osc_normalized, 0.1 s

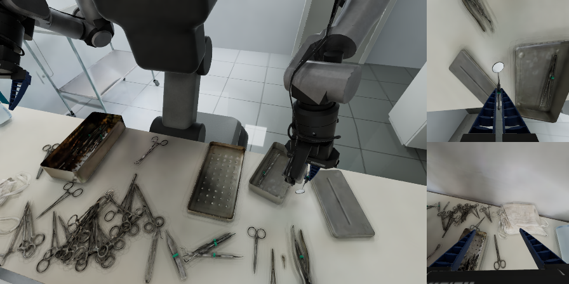R 338 -313 231, 78 21 -59, 28 -96 3, 101. L 223 489 65, 7 23 -97, -38 -90 -24, 8. Camera 620 328 536, -69 -18 -71, -25 97 0

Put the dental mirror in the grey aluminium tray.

[0.000, 0.000, 0.000, 0.000, 0.000, 0.000, -1.00, -0.009, -0.085, -0.005, 0.002, -0.016, 0.025, 1.00]
